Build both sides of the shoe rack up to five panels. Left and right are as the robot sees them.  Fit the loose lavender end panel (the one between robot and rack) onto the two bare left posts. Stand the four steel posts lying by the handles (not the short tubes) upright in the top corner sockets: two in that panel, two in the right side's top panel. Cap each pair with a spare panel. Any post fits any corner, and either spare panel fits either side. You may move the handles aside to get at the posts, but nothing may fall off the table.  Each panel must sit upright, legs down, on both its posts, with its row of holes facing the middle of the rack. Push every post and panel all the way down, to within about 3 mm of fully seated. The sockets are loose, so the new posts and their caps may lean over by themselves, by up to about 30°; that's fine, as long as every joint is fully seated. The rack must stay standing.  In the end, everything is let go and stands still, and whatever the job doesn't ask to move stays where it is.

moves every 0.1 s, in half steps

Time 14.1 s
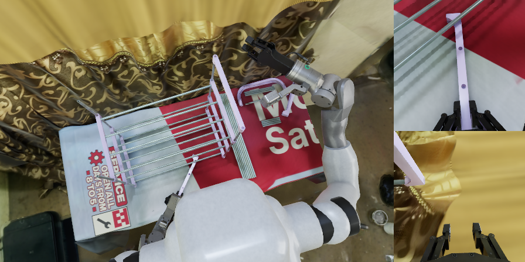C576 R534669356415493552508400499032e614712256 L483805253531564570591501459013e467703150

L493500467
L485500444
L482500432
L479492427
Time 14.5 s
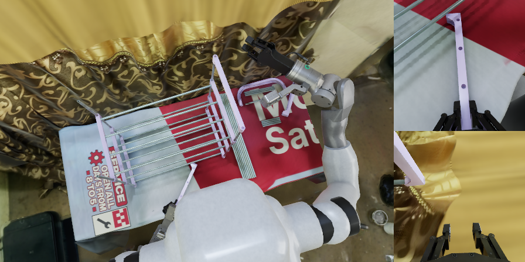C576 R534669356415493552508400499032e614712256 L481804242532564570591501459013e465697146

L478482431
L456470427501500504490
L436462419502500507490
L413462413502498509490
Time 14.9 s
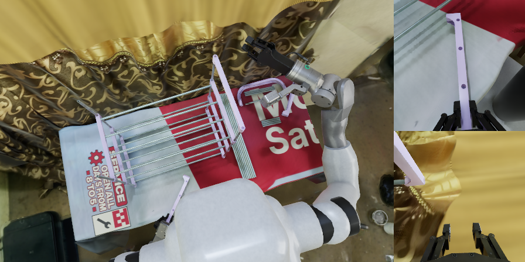C576 R534669356415493552508400499032e614712256 L471798228529564571591503459013e461686140

L403464412502498509490
L393466415503498511490
L389470416503500511490
L384462432503500511490
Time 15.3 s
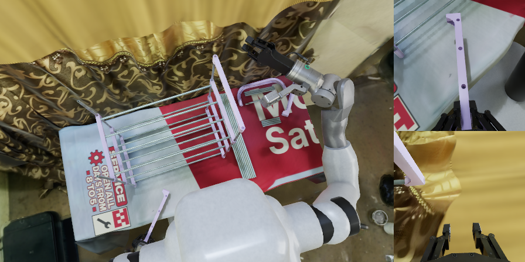C576 R534669356415493552508400499032e614712256 L450791212524563574591511461013e455675137

L381454445501500511490e483462493
R488488497505496495500 L380440468503498511490e491466495
R477478491512492493500 L375432485503496511490
R459462484524488488500 L382426504503500511490
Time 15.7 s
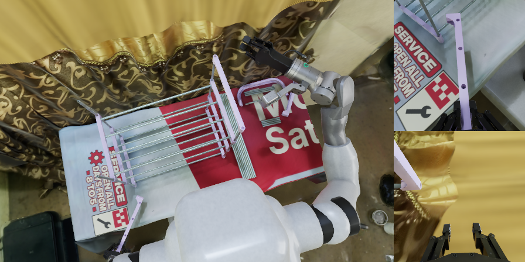C576 R531667355413493548504400493032e614711260 L426778207518563576591517464013e450667137

R446450478531484486500 L389424516504502509490e485478502
R431438466538476482500 L394420528504502509490e496490499
R424436462543472479500 L390416537505498510490
R421440457546472478500 L397414547505500510490
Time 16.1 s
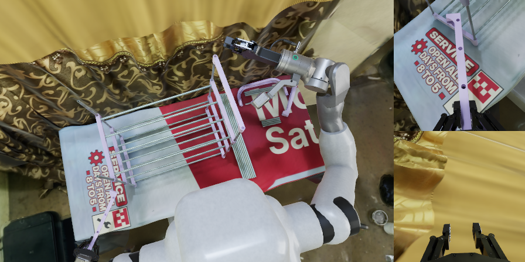C576 R517656348405495530494406466032e611706272 L404762212514561578591523465013e446663137

R422444453548472478500 L405416550502502509490e482502505
R424452447546470478500 L413412556502504507490e493518504
R424458445546470478500 L412402566508502509490
R425466441546470478500e473444565 L427400575505504510490
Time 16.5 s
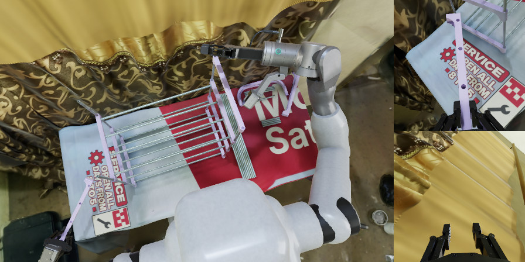C576 R501648337401504509491424435032e603699286 L387745224513560579589528464013e441664139

R426472437546470478500e476438562 L441400577504506509490e474520511
R433486437545470475500 L466398584504510509490e480534511
R431488430544468477500 L477390595507512510490
R432492431542470477500 L507396598504516507490
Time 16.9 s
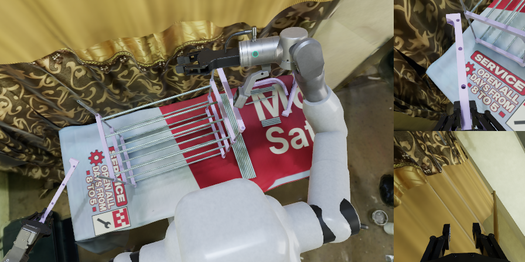C576 R487646323403521492497450414032e597686298 L381725240514560579585533459013e435667142

R438502432543470473500e501390546 L528404598502518507490e469530520
R444510440544472469500e497380541 L552414594500520506490e473546521
R448514448544472469500 L563408599507520506490
R453520453542472468500 L577420595503522505490
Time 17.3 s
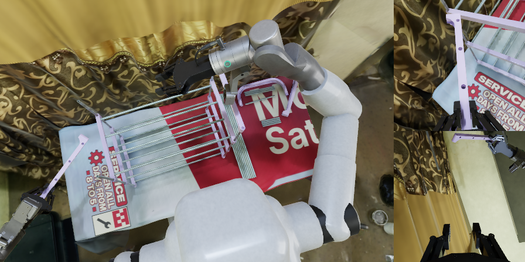C576 R477648313411542483507475403032e595668305 L389710256521560577580535451013e429671145

R457526454541474466500e463382519 L584432593499522504490
R466536465541476464500e467374507 L594442592497524503490e439510547
R472542473542478462500 L602450587498526501490e433510558
R483554487539480459500 L609460583498528499490
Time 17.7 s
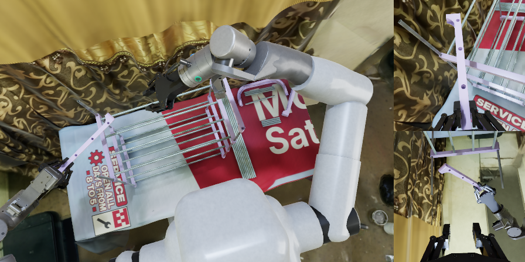C576 R469657305431571485523502403032e586643307 L409698276534562571570534437013e416670156

R488562490539480459500e454384479 L615476579494528498490
R494574500537482459500e452392472 L619492571490530497490
R498582506537484457500 L619502563488530497490
R496588507533486466500 L607508554490526497490
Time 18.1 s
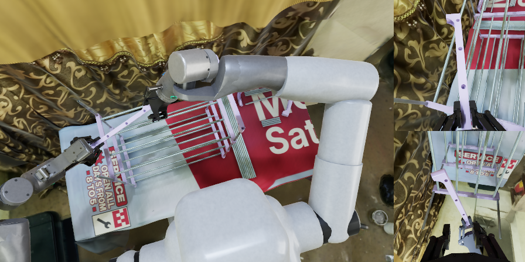C576 R468673305455589498538517409032e575625303 L432696290548565559557528423013e403665172

R493590502527488472500 L597508546490522497490
R494582500516492482500e458480488 L579508537492518498490
R492570500510494488500e467486491 L565506533494516498490
R496548505506498493500 L545504523494512498490
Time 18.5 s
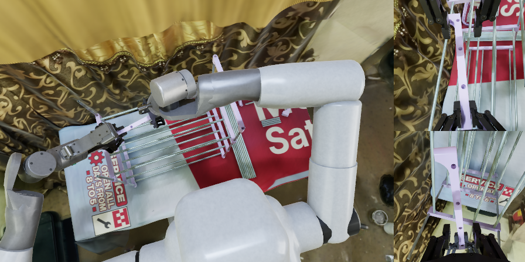C576 R466688305466594506545522414032e567622301 L447697298555567549548523415013e396659186

R496536499 L533504516496508499490
R496520499 L517504507
R499510498e497494497 L506502502
Re497490495
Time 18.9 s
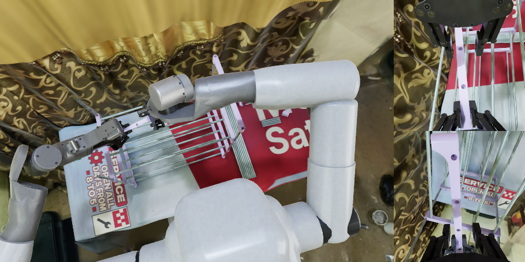C576 R465691305467594506546522414032e566623301 L450698299557567547546522414013e395658190

hold
hold
hold
R491518502
R486534504
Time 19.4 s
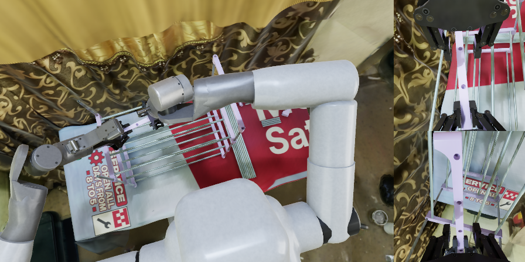C576 R464693305466594506546522414032e565623301 L450698299557567547546522414013e395658190

R488538505
R495522505e489494495
R495518505e490490493
R495516509
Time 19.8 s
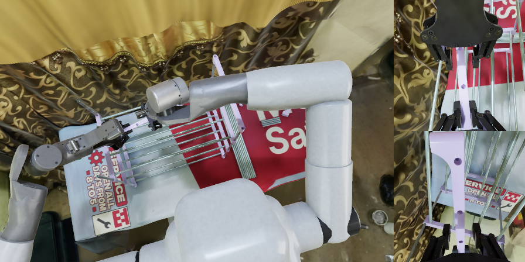C576 R463698306466594506546522414032e563624301 L450698299557567547546522414013e395658190

R495518505
R496516501
R496514501
R495512503
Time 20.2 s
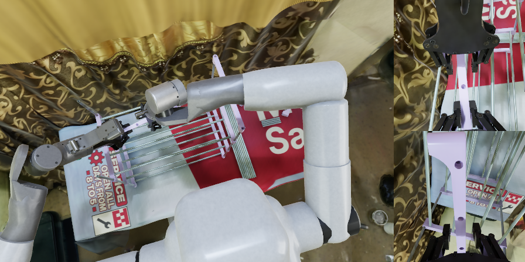C576 R462701306467594506546522414032e562625302 L450698299557567547546522414013e395658190

R497512503e491492495
R497512503e491490493
R498508506
R499504504500500500468
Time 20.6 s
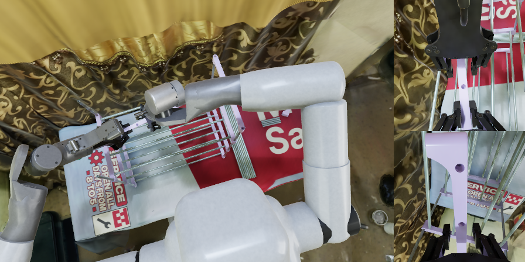C576 R461703307467594506546522414026e561624301 L450698299557567547546522414013e395658190

R499500502498500499468
R499500502498500499480
R501500502500500500488
R501500502500500500488
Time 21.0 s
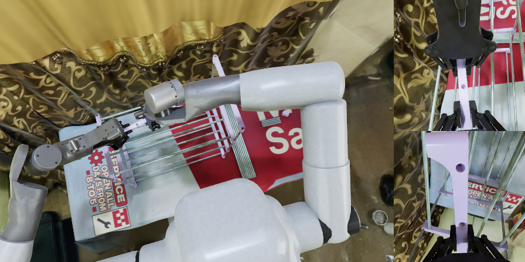C576 R461703307467594505546521414013e560624301 L450698299557567547546522414013e395658190

R501500502500500500488
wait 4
L500500500500500500519
L500500500500500500519
L500500500500500500516
hold
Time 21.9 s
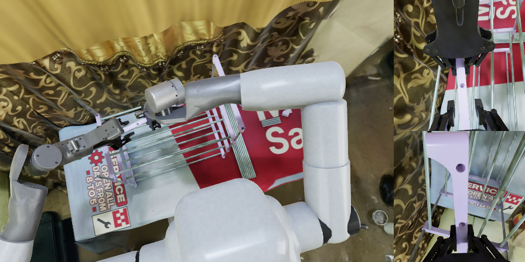C576 R461703307467594505546521414013e561624301 L450698299557567547546522414030e395658190

hold
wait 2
L496486493
L491472487
R500490492494504500490 L477446479
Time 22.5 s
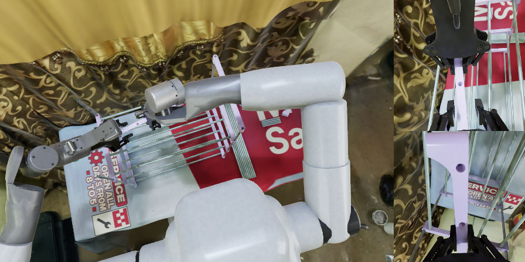C576 R461703307467594505546520413013e561624301 L449694297557568546545521413030e396659187

R504480487487510501490 L465432471502498499500
R508460479479518500490 L438422462512486493500
R512446474471522500490 L421422450520476487500
R511430468464528502490e519474491 L414440444527468479500
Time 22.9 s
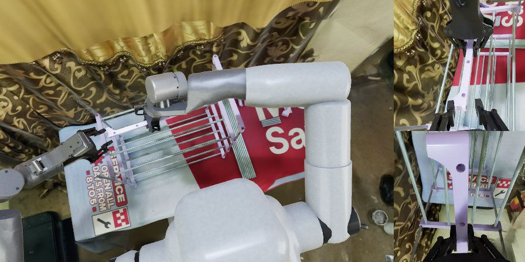C576 R463695301467594491533503406013e563623301 L437680288556559558556525421030e402666174

R512422464458534502490e524470488 L417456443532462474500
R512422474458536501490 L418476443533460472500
R505426476458536502490 L424486445531460471500
R496432476457534506490 L429498442529460471500
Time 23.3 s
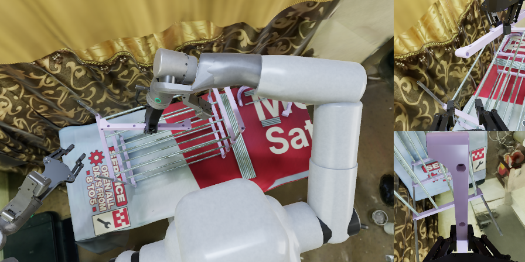C576 R465679293462588471509472404013e567620300 L421675277546533583579527445030e423680154

R491440479455532506490e520478489 L432504439531462473500
R486446484454532508490e514464479 L438522434528464475500
R482452497459534507490 L445538430524464474500
R477460500458534509490 L453548430522468475500e622526475
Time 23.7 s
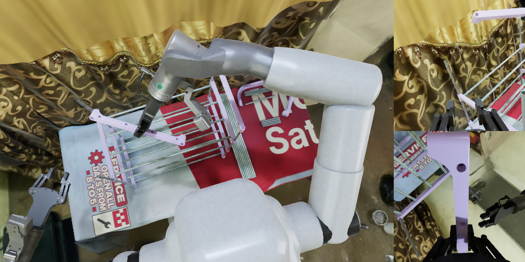C576 R461667288448571453492440420013e571616298 L409680263527509596594520472030e447691145

R471466500458534509490 L461552433521470479500e606514485
R463476500457534511490 L468550443516476482500
R456482500459534513490 L476542454513480483500
R448494500462536516490 L483528466510486488500
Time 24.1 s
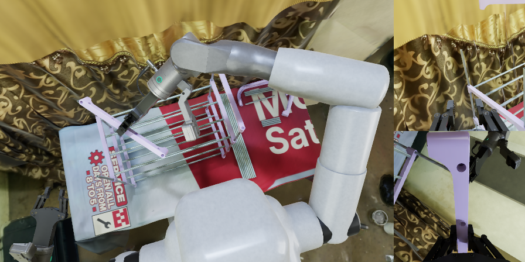C576 R452660287429548449483418446013e572615297 L404689253512496599599511489030e464693144

R442498500463538519490 L487522473507490491500
R437510496463538519490 L493510488504494495500e509482490
R430518499465538521490 L497504495e498474485
R426528496467536522490 L502504501
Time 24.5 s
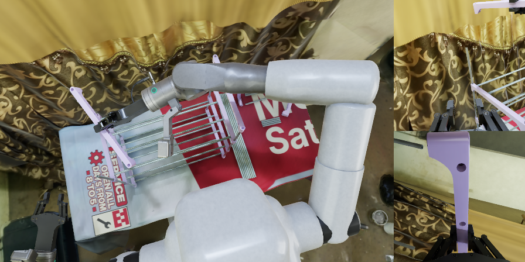C576 R437660288410523464486405473013e571620300 L402691250508493599599509493030e466691143

R423532493469536522490
R430536490472532519490e460578532
R437542488475528516490e456588529 Le492482491
R452548493480520513490 Le491478489
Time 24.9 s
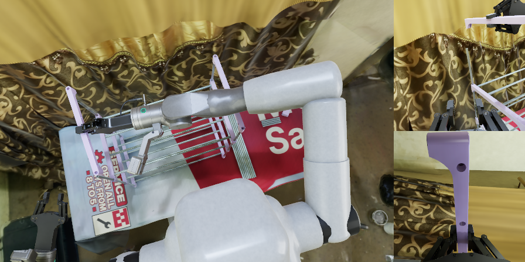C576 R423667288402505483496400493013e564633305 L402690250508493599599509493030e466690142

R463552490485514510490
R480546498490510505490
R492540498494504500490e490544507
R497522503e500530506
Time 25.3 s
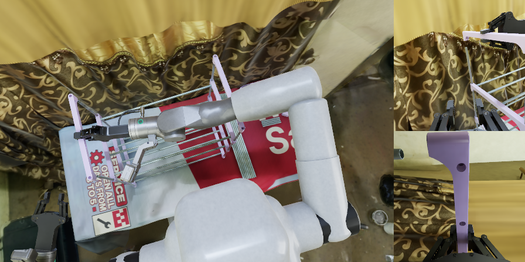C576 R419674287401501488499400498013e559642307 L402691250508493599599508492030e465689141

R499508504 Le493486494
Le495488495
hold
hold
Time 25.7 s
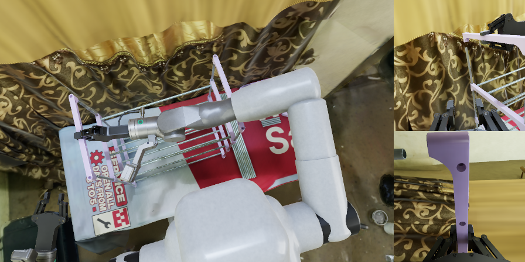C576 R419675287401501488499400499013e559644307 L402691251508493599599508492030e465687141

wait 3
R499506502e496500499
R500516506498496501490e492496498
R500520506e490496497
R500516506e494496498
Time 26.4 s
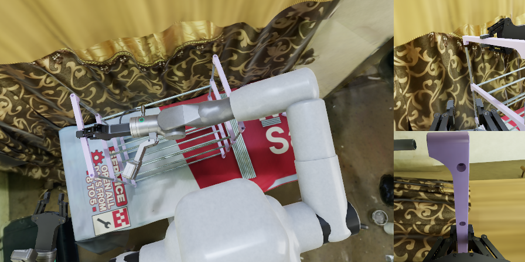C576 R419677289401500487500400500013e558643307 L402691251508493599599508493030e465687141

R500504500
hold
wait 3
R501506498
R501512498
